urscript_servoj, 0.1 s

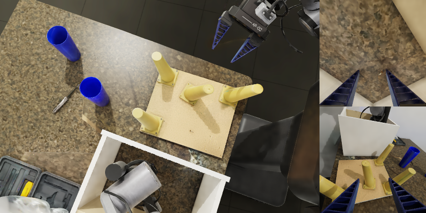R joints -13 -41 -29 -130 -107 89 -138, 310 -144 214, 27 89 -36, 95 -20 23, 64. L joints 74 153 65 -88 114 56 -84, 429 257 12, 0 0 -100, 65 76 0, 57. Camera 383 179 852, 7 -19 -98, -94 -33 0
servoj([-0.2268, -0.7220, -0.5132, -2.2641, -1.8653, 1.5467, -2.4133]) # right
rq_move(98) # right
servoj([1.2847, 2.6702, 1.1377, -1.5331, 1.9974, 0.9768, -1.4578]) # left
rq_move(114) # left

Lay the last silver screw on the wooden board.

rq_move(97) # right
servoj([1.2830, 2.6737, 1.1400, -1.5286, 1.9994, 0.9796, -1.4574]) # left
rq_move(111) # left
